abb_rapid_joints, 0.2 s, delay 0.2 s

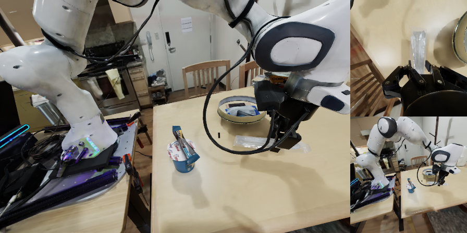R joints -9 46 -16 -88 17 123 0, 615 -238 72, -14 10 -99, 51 86 1, 50. Camera 313 -495 417, 5 84 -54, 97 -17 -17
MoveAbsJ [-8.9,46.3,-15.7,-88.5,16.5,123.3,0.4], vmax, fine, tool0;
g_MoveTo 50.3;

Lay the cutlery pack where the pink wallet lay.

MoveAbsJ [-10.6,56.1,-15.5,-77.0,17.5,121.2,2.7], vmax, fine, tool0;
g_MoveTo 28.0;
